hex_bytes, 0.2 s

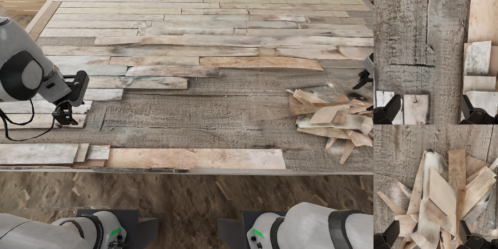R 643 506 366, 4 100 2, -8 -2 100, 90. L -412 564 334, -2 100 -3, 3 -3 -100, 90. Camera 706, 0 89 46, 100 0 0

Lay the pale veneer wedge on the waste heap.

8007FE8068067F87FD002800800800800800800000
